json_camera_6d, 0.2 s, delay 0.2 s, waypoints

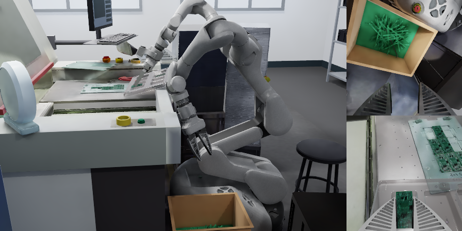R -214 -192 2044, -54 77 33, 7 -36 93, 28. L 139 174 1550, 39 92 8, 83 -39 39, 49. Camera 599, 0 -94 -34
{"right": {"position": [-0.214, -0.192, 2.044], "rotation": [-0.840, -0.524, -0.140, 0.067, -0.356, 0.932], "gripper": 0.028}, "left": {"position": [0.139, 0.174, 1.550], "rotation": [-0.388, 0.083, 0.918, 0.835, -0.390, 0.388], "gripper": 0.049}}

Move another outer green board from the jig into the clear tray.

{"right": {"position": [-0.208, -0.176, 2.049], "rotation": [-0.841, -0.520, -0.152, 0.053, -0.359, 0.932], "gripper": 0.018}, "left": {"position": [0.139, 0.174, 1.549], "rotation": [-0.386, 0.081, 0.919, 0.836, -0.391, 0.386], "gripper": 0.050}}
